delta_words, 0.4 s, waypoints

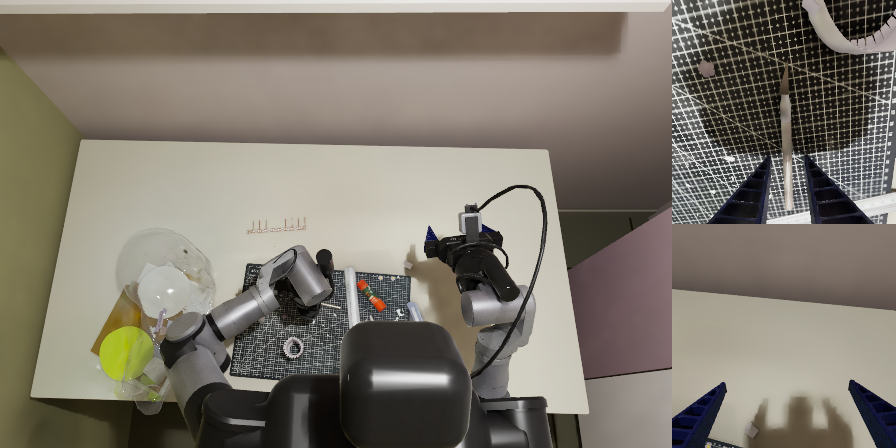R 260 1109 401, -13 56 81, 99 2 15, 103. L -63 1337 271, 0 100 0, 21 0 98, 29. Camera 1354, -1 94 34, 100 1 0

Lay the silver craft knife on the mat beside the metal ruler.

L down 6 tipaway 0 close 1
